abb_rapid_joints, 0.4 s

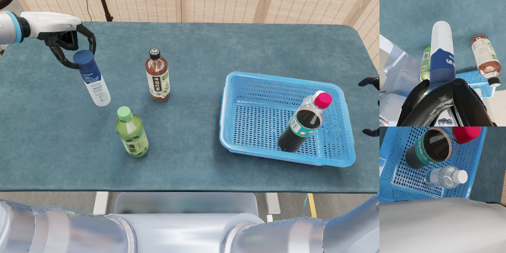R joints 2 -60 1 -97 -94 92 -10, 317 -399 216, 47 32 -83, 83 18 53, 96, tips -16 77 132, -24 158 132, -27 83 82, -42 84 70, -57 82 62. L joints -56 -41 4 -91 106 41 -49, 420 264 232, -29 -50 -82, 87 -49 0, 44, tips 17 94 119, 34 132 135, 32 80 79, 45 82 66, 61 82 59. Camera -12 -8 666, 51 1 -86, 4 -100 1
T_ROB_R: MoveAbsJ [2.0,-59.9,1.3,-96.8,-93.6,91.5,-9.9], vmax, fine, tool0;
T_ROB_R: g_MoveTo 96.0;
T_ROB_R: Set_thumb [-16.0,77.3,132.0];
T_ROB_R: Set_index [-23.9,158.2,131.6];
T_ROB_R: Set_middle [-27.1,83.1,82.4];
T_ROB_R: Set_ring [-41.6,83.8,70.2];
T_ROB_R: Set_little [-57.0,82.4,62.3];
T_ROB_L: MoveAbsJ [-55.7,-40.8,3.8,-90.8,105.6,40.7,-49.3], vmax, fine, tool0;
T_ROB_L: g_MoveTo 44.2;
T_ROB_L: Set_thumb [16.7,93.7,119.4];
T_ROB_L: Set_index [33.8,131.7,134.6];
T_ROB_L: Set_middle [31.7,80.1,79.5];
T_ROB_L: Set_ring [44.5,81.5,65.7];
T_ROB_L: Set_little [61.0,81.9,58.9];

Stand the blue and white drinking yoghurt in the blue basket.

T_ROB_L: MoveAbsJ [-62.9,-34.0,-0.5,-102.9,99.1,31.6,-44.9], vmax, fine, tool0;
T_ROB_L: g_MoveTo 0.0;
T_ROB_L: Set_thumb [16.8,93.6,119.4];
